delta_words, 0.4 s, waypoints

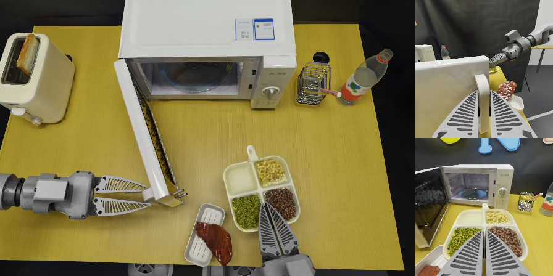R 116 643 32, -17 44 88, 98 1 19, 4. L -162 614 58, 95 31 -2, -2 1 -100, 23. Base. Camera 797, -3 95 31, 100 3 0

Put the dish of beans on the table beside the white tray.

R right 25 down 5 near 41 tipaway 0 close 4 L right 41 away 12 ccw 8 close 23 B500500500
